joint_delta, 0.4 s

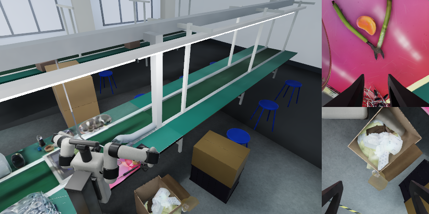R joints -65 89 -89 -130 -4 30 -51, 267 -297 156, -1 0 -100, 100 -1 -1, 89. L joints -58 45 -94 -129 51 68 13, 231 78 103, 8 -2 -100, -99 -13 -8, 31. Camera -748 -570 1439, 83 12 -55, 15 -99 0

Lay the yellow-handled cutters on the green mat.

L520382480553468528486499
